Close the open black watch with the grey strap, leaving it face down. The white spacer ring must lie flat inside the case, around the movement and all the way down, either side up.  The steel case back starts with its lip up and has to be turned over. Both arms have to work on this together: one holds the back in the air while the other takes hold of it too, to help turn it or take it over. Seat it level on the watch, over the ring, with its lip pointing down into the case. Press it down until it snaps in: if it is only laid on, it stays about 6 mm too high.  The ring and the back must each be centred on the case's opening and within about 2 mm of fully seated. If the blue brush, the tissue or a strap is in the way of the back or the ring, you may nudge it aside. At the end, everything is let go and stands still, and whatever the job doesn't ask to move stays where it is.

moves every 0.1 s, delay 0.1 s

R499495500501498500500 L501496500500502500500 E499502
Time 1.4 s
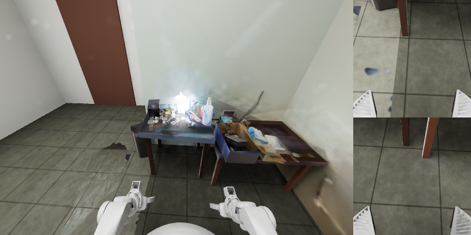C533 R568720344504590543600495501119e557610229 L452715351501585552600501497119e438610231 E500533

R499489500501496501500 L502491500501504499500
R497476499502490501495 L504479498502510499494
R496466498504486502495 L505471496503515499494
R496457498505482502491 L504462496504519499490
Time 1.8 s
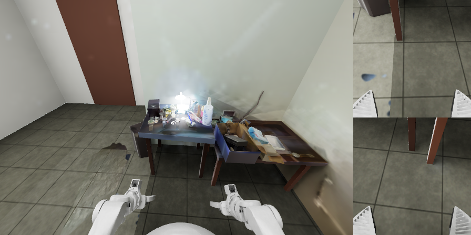C533 R567713345498588547599497510115e562610226 L454708352507584554599500487114e433608229 E500533

R497451497505480502494 L504458496505521499493
R497448497505479501491 L504456496505522499490
R499448497506479501494 L504455496505522499494
R497448498506479501491 L504455498505522499490
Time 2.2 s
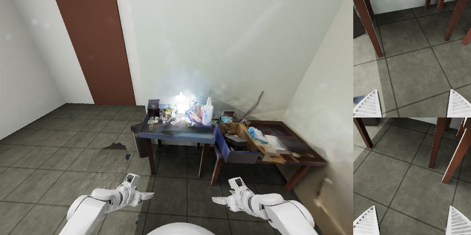C533 R564692345481584551593499537102e581607220 L457691351526580555591499459101e416601227 E500533

R495449499506479501494 L507456498505522499493
R493448499506479502491 L508456498505522499490
R493448499506479502494 L509457497505522500494
R492449498503480499492 L509458498502521504492
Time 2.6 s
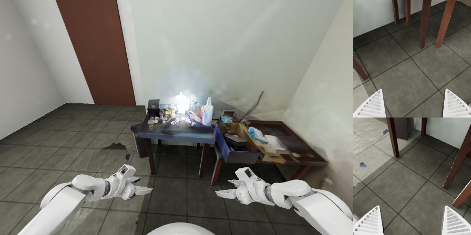C533 R562671345463579550578497562090e599600221 L460673349544575549575500433087e400589231 E500533

R491449498501481497495 L510458499499521508495
R491447501499482495492 L509457501499521509493
R491447503498483493495 L508456503499520509500
R491445505499484492493 L509456503499520510493
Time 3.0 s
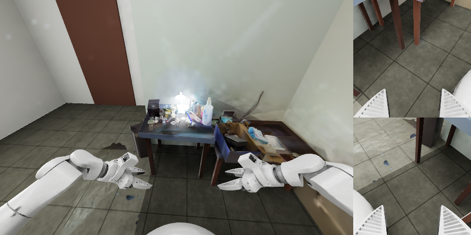C533 R557651344454580538559495580079e614591232 L465658347550580534551504414077e390577244 E500533

R490445504499484492495 L508455505500520510495
R490445504498484492492 L508454507500520510493
R492443506499484492495 L507453509500519510495
R493440509500484492493e521441557 L507449513501519510493e500452550
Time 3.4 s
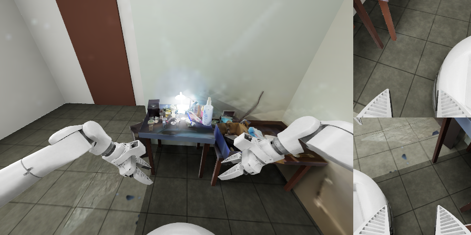C533 R551631342455586523538495592069e624578253 L471644343546587514523504403068e387563263 E500533

R493439510500484492500e514440556 L508448513502519509495e504452548
R497434516502485491493 L507444516503519509493
R492428515502484492495e499440556 L509446516503520509495
R490430515502485493494e500429547 L509447516502518508494e514423539
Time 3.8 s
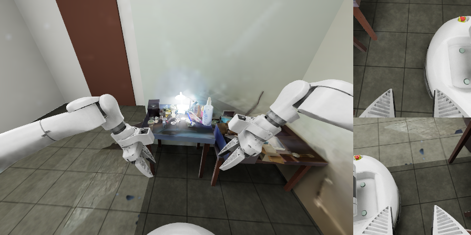C532 R547614341460591509517498599059e628560272 L475631341537593499495501400058e389545281 E500533

R491430514502484493500e499416540 L508446517503518507500e519421534
R494437513503487494500e499422529 L507453517504514505500e517437523
R497444512503490495500e499431520 L506461518505509504500e514453514
R500455512504493497500e499449512 L504475515504504501500
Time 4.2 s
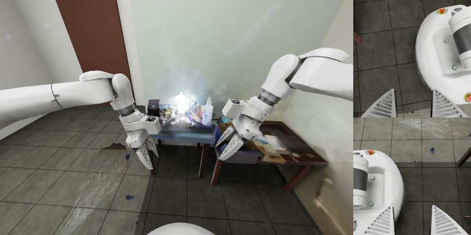C532 R544602341464593501502500600055e627544284 L477618342528596491475498403054e394524293 E500533

R501466512505497499500e500468505 L503489508
R500480510504499500500 L502498502
R499496503
R500500500
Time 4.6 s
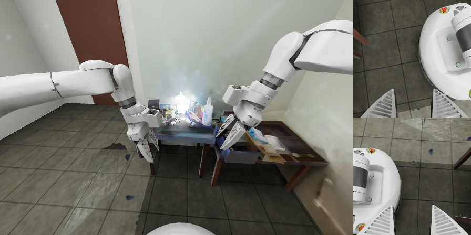C532 R544592344466594503498496600055e627533286 L477614346528596493473501404054e396519294 E500533

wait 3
B505500500
B510500500
B515500500
B519500500
B521500500
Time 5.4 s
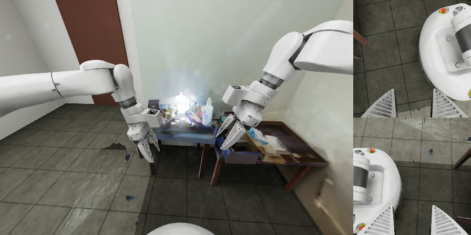C532 R544592344466594503497496600055e627533287 L478614346528596493473501404054e396518295 E500533

B522500500
B522501500
B522501500
B522501500
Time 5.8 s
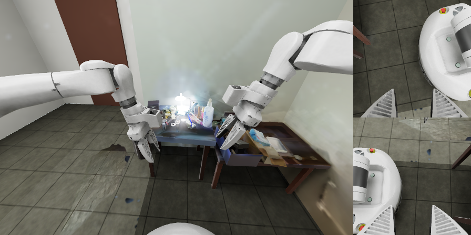C533 R543591347466594503497496600055e627532289 L477613348528596493473501404054e395517296 E500533

B522501500
B522501500
B522501500
B522501500
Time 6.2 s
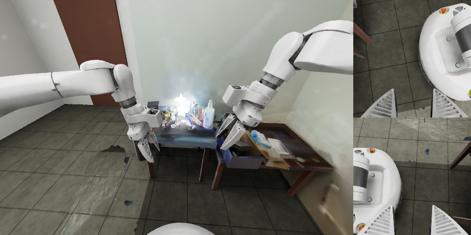C532 R542590344466594503498496600055e625531286 L476611346528596493472501404054e393516295 E500533

B523501500
B523501500
B523501500
B523501500
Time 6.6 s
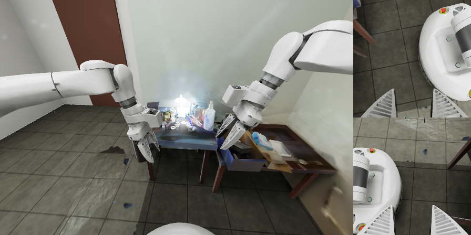C532 R543588346466594503498496600055e625528287 L477609348528596493472501404054e394514298 E500533

B522501500
B522501500
B522501500
B522501500
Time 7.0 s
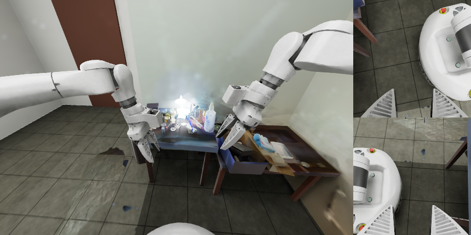C532 R544590345466594503497496600055e628531288 L478612346528596493473501404054e396516295 E500533

B522501500
B522501500
B522501500
B522501500
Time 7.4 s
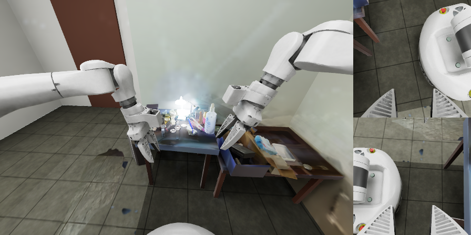C532 R542590346466594503499496600055e624530287 L476611348528596493472501404054e393516298 E500533

B523501500
B523501500
B523501500
B523502500
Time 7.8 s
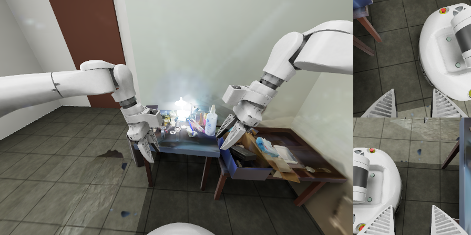C533 R542591343466594503499496600055e624532284 L475612345528596493472501404054e393517295 E500533

B522502500
B522502500
B522502500
B522502500
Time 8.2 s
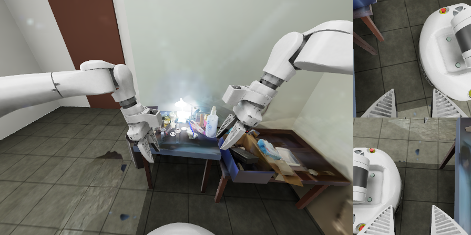C533 R544594344466594503498496600055e627534286 L478615346528596493472501404054e395520295 E500533

B522501500
B522501500
B522501500
B522502500
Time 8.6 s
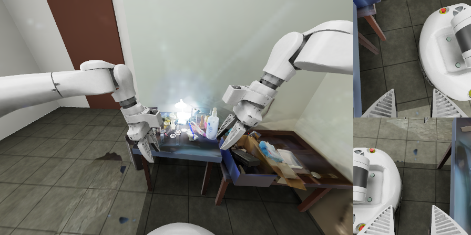C532 R544589345466594503498496600055e627529287 L478610347528596493472501404054e395515296 E500533

B522502500
B523502500
B523502500
B523501500
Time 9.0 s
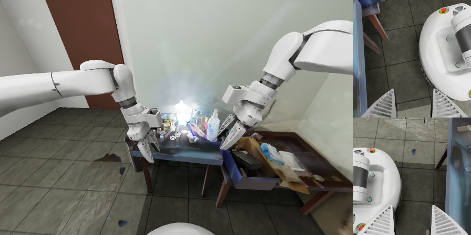C533 R544591342466594503498496600055e626531284 L477612343528596493473501404054e395517292 E500533

B523501500
B522501500
B522502500
B522502500
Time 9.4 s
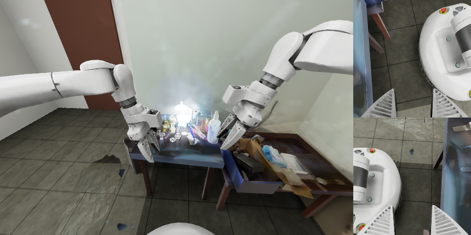C534 R544593342466594503499496600055e626533283 L477614344528596493472501404054e395519294 E500533

B522502500
B522502500
B522501500
B522501500
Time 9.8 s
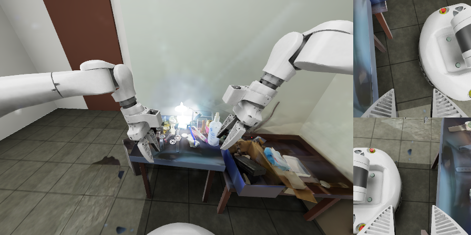C532 R546588350466594503497496600055e629528293 L480609351528596493473501404054e398514299 E500533

B522501500
B523502500
B523502500
B523502500
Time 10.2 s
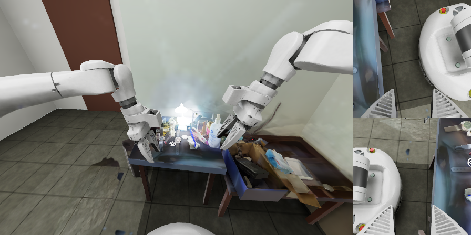C533 R541595343466594503497496600055e624535285 L474616344528596493473501404054e392521293 E500533

B523502500
B522502500
B522502500
B522501500
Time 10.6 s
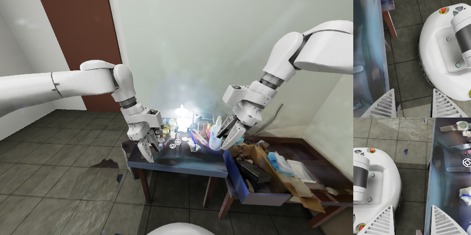C532 R542590345466594504499496600055e624530285 L476611347528596492471501404054e393516298 E500533

B522501500
B522501500
B522502500
B522502500
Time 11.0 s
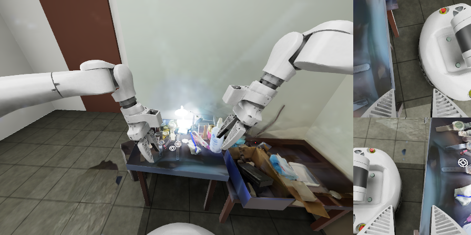C533 R542592346466594503498496600055e625532288 L476613347528596493472501404054e394518296 E500533

B522502500
B523502500
B523501500
B523501500
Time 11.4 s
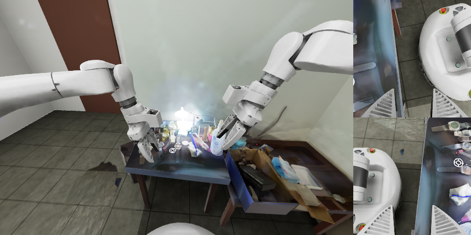C533 R543597339466594504500496600055e625537279 L477618342528596492470501405054e394523293 E500533

B522501500
B522502500
B522502500
B522502500
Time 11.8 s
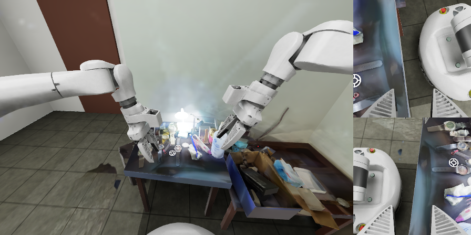C533 R544593344466594503498496600055e626533286 L477614346528596493472501404054e395519296 E500533

B522502500
B522502500
B523501500
B523501500
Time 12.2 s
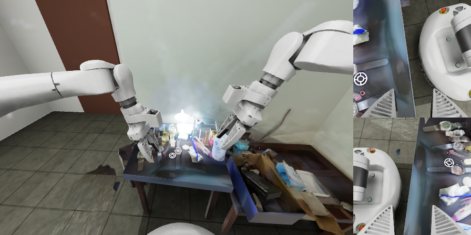C533 R545592345466594503497496600055e628533288 L478614346528596493474501404054e397518294 E500533

B523501500
B522502500
B522502500
B522502500
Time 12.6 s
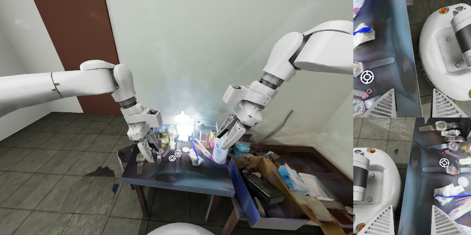C532 R542592344466594503498496600055e625532286 L476613346528596493472501404054e394518295 E500533

B522502500
B522501500
B522501500
B522501500
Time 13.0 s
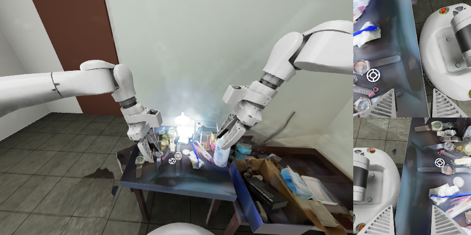C533 R544592344466594503498496600055e626533286 L477614346528596493473501404054e395518295 E500533

B523502500
B523502500
B523502500
B523502500
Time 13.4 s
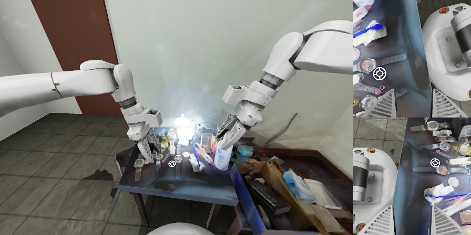C533 R544592343466594503498496600055e626532285 L477613345528596493472501404054e395518294 E500533

B522502500
B522501500
B522501500
B522501500
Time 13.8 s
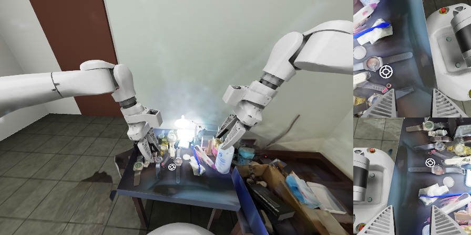C533 R541588343466594503498496600055e624528285 L475609345528596493473501404054e393514294 E500533

B522502500
B522502500
B522502500
B522502500
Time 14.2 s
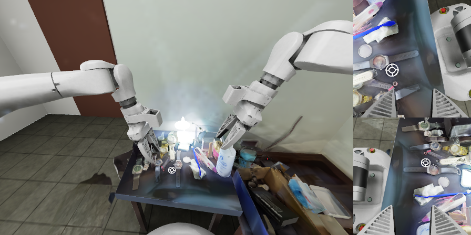C532 R545595349466594502496496600055e629535292 L478616349528596493474501403054e397521296 E500533

B523502500
B523501500
B523501500
B523501500
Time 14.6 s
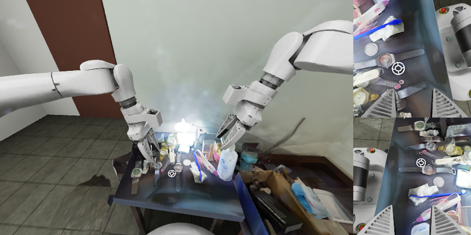C532 R543591344466594503499496600055e625532285 L477613346528596493472501404054e394517296 E500533

B517501500
B512501500
B507501500
hold
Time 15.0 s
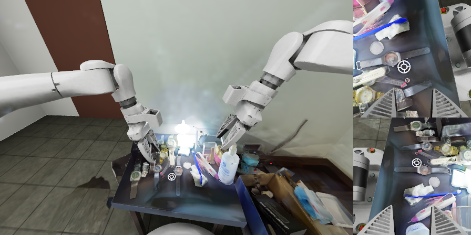C533 R545591344466594503498496600055e627532286 L478613346528596493473501404054e396517295 E500533

hold
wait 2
L503504500500498502500
L506509501500495503500
L514519502501490507500
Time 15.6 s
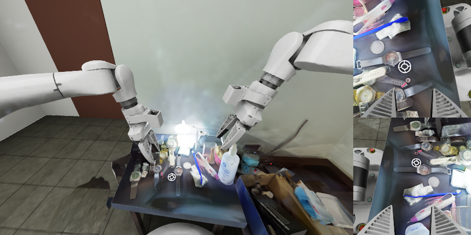C533 R545591344466594503498496600055e627532286 L479613346527596493475500403054e398517296 E500533

L520528502501485510500e532496531
L528537500500482512500e549502541
L531536505501479514500
L530541501500480514500
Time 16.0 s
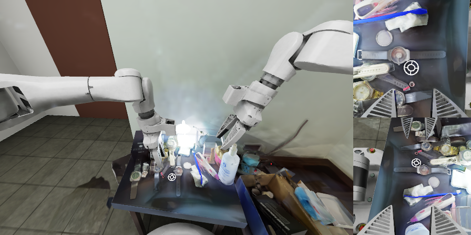C533 R545591344466594503498496600055e627532286 L488626347515599499498499400054e411517308 E500533

L525542503501481514500
L518538509503486510500e565489519
L511540509503491507500e549500514
L508528507503497504500e529502507
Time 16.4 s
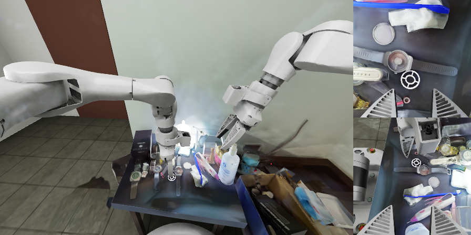C533 R545591344466594503498496600055e627532286 L495641347502600499518499402054e432515318 E500533

L505515504
L502505501
L500502500e502497500
hold
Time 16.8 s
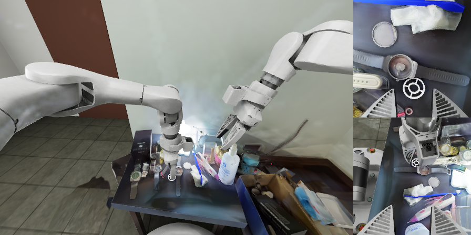C533 R545591344466594503498496600055e627532286 L496647348500600501519501402054e439515319 E500533

L501499502
hold
hold
hold
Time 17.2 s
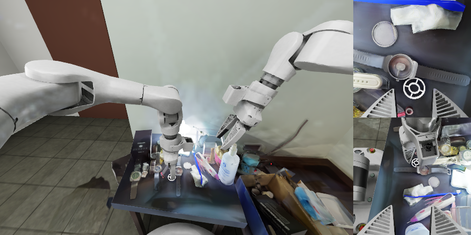C533 R545591344466594503498496600055e627532286 L496647348500600501519501402054e439515319 E500533

L501504500499500499492
L501508499499500499492
L500512499
L499515499e510495501
L500513499e512491500
